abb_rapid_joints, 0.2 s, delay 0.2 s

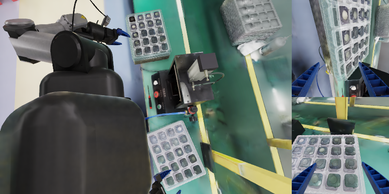R joints 48 -30 -12 -131 103 -33 42, 245 -292 153, 76 30 -58, 32 -94 -7, 102. L joints 65 35 26 -97 -39 -35 -73, 69 533 124, 75 8 -66, 66 -5 75, 91. Camera 142 3 923, 2 19 -98, 99 -12 0
T_ROB_R: MoveAbsJ [48.2,-29.7,-11.9,-130.9,103.1,-32.6,41.6], vmax, fine, tool0;
T_ROB_R: g_MoveTo 102.2;
T_ROB_L: MoveAbsJ [65.1,34.6,26.4,-96.9,-39.4,-34.8,-72.9], vmax, fine, tool0;
T_ROB_L: g_MoveTo 91.4;

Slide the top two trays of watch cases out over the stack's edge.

T_ROB_R: MoveAbsJ [47.1,-33.6,-12.3,-130.8,97.9,-36.8,42.5], vmax, fine, tool0;
T_ROB_L: MoveAbsJ [56.5,28.3,27.6,-87.4,-36.3,-41.8,-66.3], vmax, fine, tool0;
T_ROB_L: g_MoveTo 77.7;
